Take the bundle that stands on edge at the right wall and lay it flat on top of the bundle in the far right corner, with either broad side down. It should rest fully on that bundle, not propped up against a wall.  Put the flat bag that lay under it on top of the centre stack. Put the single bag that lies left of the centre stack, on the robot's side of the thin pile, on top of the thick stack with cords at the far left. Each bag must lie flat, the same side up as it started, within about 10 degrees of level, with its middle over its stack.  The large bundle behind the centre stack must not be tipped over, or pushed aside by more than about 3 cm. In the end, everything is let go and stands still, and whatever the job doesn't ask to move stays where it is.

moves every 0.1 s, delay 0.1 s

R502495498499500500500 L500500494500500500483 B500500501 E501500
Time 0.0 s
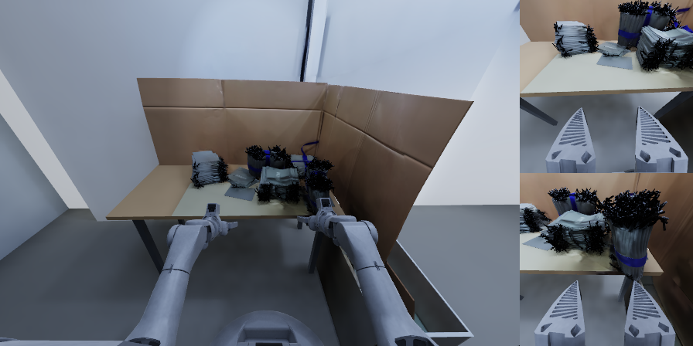C531 R562659413499563578600498503119e556602265 L456665407503567574600496500119e443603262 E500530

R504490495498499500500 L500499488499500500483
R506486495498499500500 L500500484499500500493
R507486495497499500500 L500500484499499501500
R506486495497499500500 L500500483
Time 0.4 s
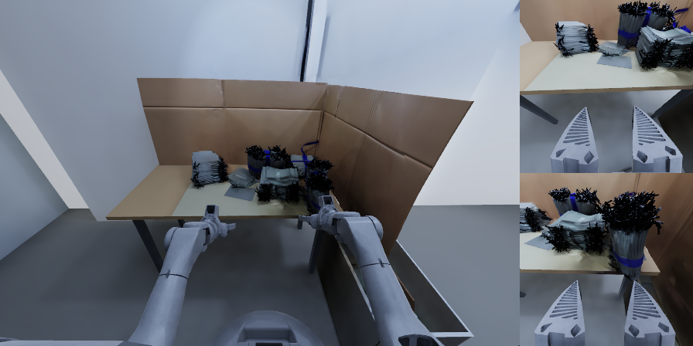C531 R564655410498566575600498504119e557602266 L455664402502567574600497500102e443603258 E500530

R506486496498499499500 L501500483
R506486496498499500500 L499500483498500500500
R505488496498499500500 L499500486
R506487496498499500500 L499499487499500501483
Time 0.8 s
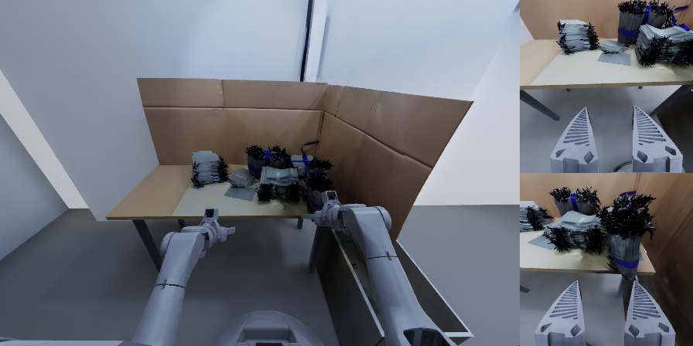C531 R566651408497568573600498505119e559602268 L456664397502568573600497501102e443604254 E500530

R505487496498499500500 L499500485499500501483
R506486496498499500500 L499500483499499501492
R505486495497499500500 L499500483
R506485495497499499500 L500500483499500500500
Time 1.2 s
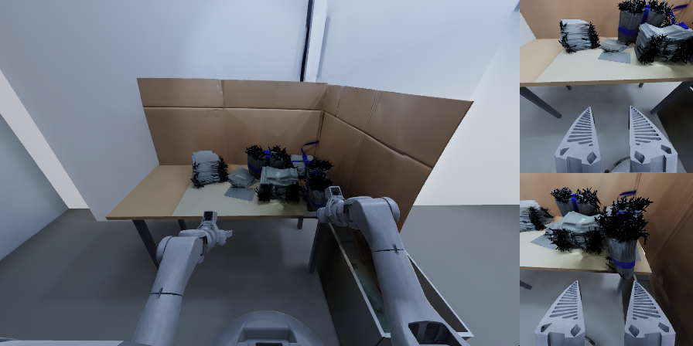C531 R568646406496570571600498507119e562601270 L456663392501569573600497501084e444605250 E500530

R506486496501498500500 L499500483498500500500
R504491497498499500500 L499500490
R505493495496500499500e558492512 L500500490
R507491495495500499500e563488515 L500500490
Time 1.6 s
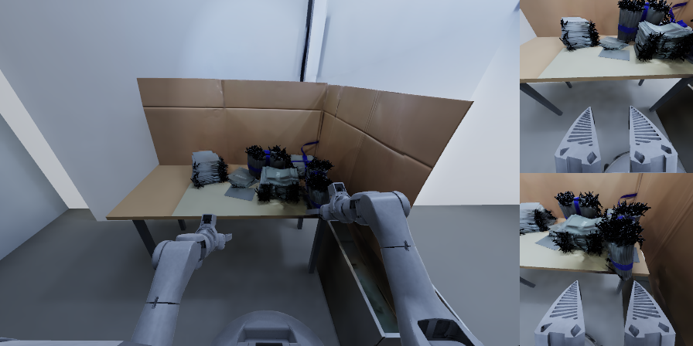C531 R568642405494570571600499509119e567601271 L456663387501570572600498501084e444605246 E500530

R514486493495500497500e565484517 L500500486499499501484
R519483491495500497500e560482516 L500500484498499501484
R520481491495500497500e552481515 L500500483498499500492
R520481492496500497500e543481514 L499500484
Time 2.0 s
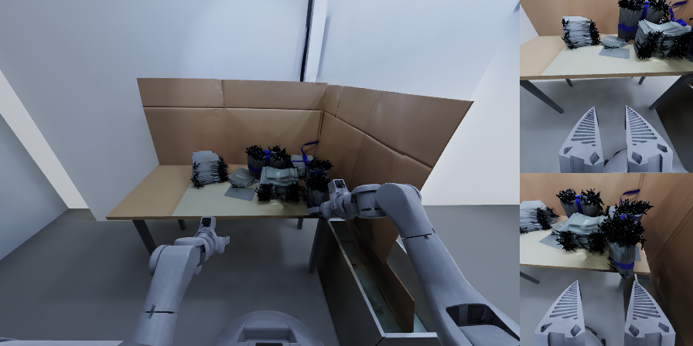C531 R568639403493574567599500511119e582598275 L456662382500571571600498502066e445605242 E500530

R519481495497500497500e533483511 L499499484
R515484497498500498500 L498499483
R511485497498499498500 L499500483499500501500
R508488496e519487506 L499501486
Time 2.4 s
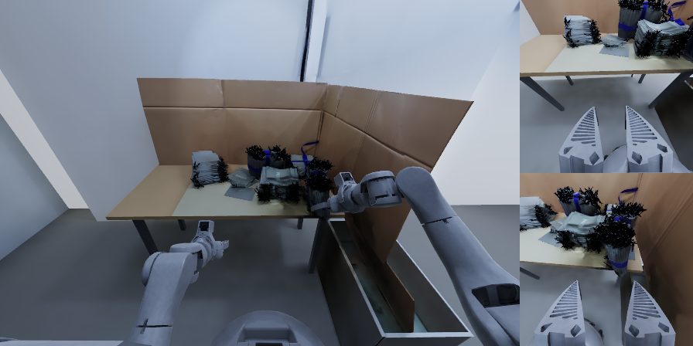C531 R572632400494577564599499511119e594592279 L456661376500571571600498502066e445605237 E500530

R509488497498499499500 L498500486498499501484
R509488496498500499500 L498499485498499501484
R509486496498499499500 L500499484499500501492
R509486496497499499500e522482506 L499500483
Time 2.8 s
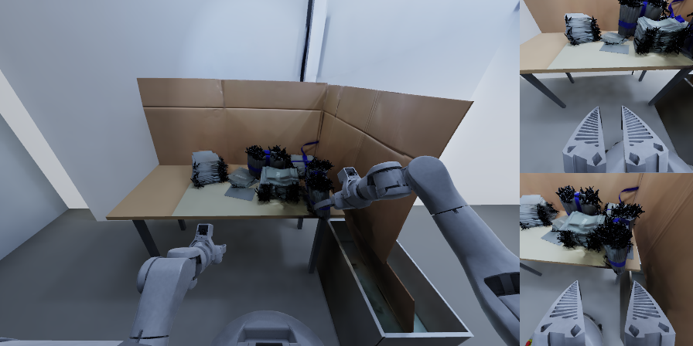C531 R574627398493579561599499513119e600588282 L456661371499572569600498503049e445604233 E500530

R510487496497499499500e524480506 L498500483499499501500
R513484498498500498500 L498498484
R511485497 L499499485
R508488497499500499500e522480501 L499500486499500501500
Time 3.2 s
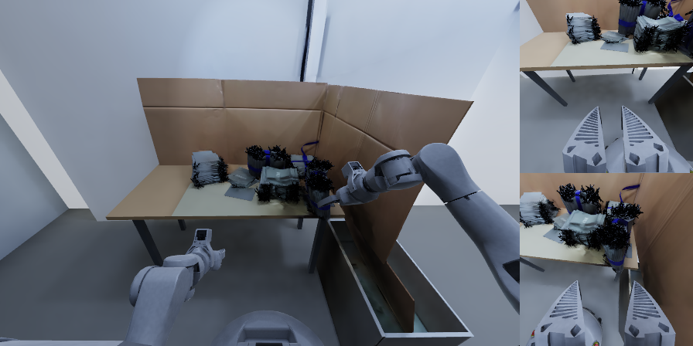C531 R577622396493581558599499515119e608580284 L456660364498573569600499503049e446603227 E500530

R506490497498499499500e524478500 L499500492
R509487498 L498500497
R508487499499500499500 L498500499
R506491498e516481500 L498500499
